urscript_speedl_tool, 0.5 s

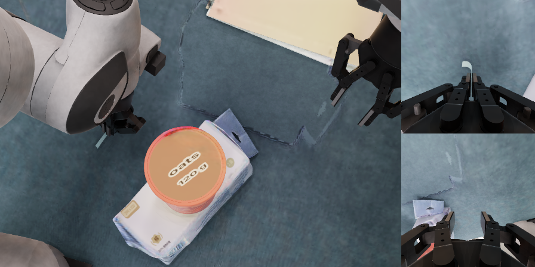R 221 742 256, -29 88 -38, 75 -4 -66, 40. L -149 853 260, -12 98 -17, 82 1 -57, 2. Camera 903, 0 96 28, 100 0 0

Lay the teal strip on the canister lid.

speedl(in_tool([0.000, 0.000, 0.000, 0.00, 0.00, 0.00]), a=5) # right
rq_move(136) # right
speedl(in_tool([-0.008, 0.000, -0.036, 0.00, 0.00, 0.00]), a=5) # left
rq_move(255) # left
